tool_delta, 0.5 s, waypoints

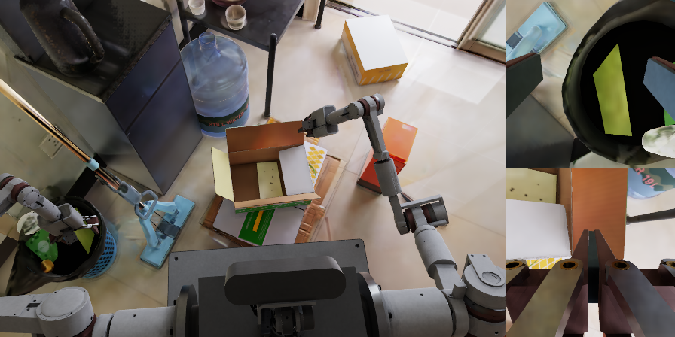R 153 1174 676, -35 88 32, -12 -37 92, 0. L -531 1158 301, 0 100 -4, -91 -2 -41, 76. Camera 1503, -1 91 41, 100 1 0

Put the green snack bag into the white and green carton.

R500500500500500500500 L447658532504463461502
